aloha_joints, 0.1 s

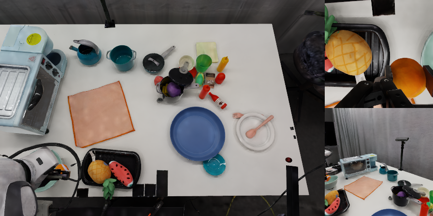R joints 6 -20 27 -155 11 137 26, 338 203 162, 2 0 -100, 6 100 0, 43. Camera 345 -165 882, 32 0 -95, 0 -100 0
[0.104, -0.349, 0.463, -2.706, 0.193, 2.397, 0.461, 0.49]

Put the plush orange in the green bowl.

[0.124, -0.258, 0.514, -2.623, 0.168, 2.390, 0.463, 0.04]
